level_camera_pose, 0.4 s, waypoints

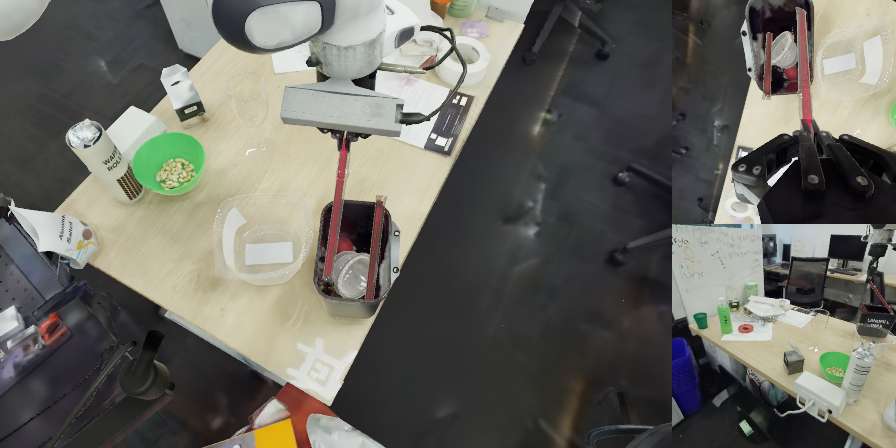R 18 526 407, 2 100 0, -98 2 18, 6. Camera 845, 1 89 46, 100 -1 0
R505632352502600500402502518006

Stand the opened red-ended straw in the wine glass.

R505624352500600500402500517000
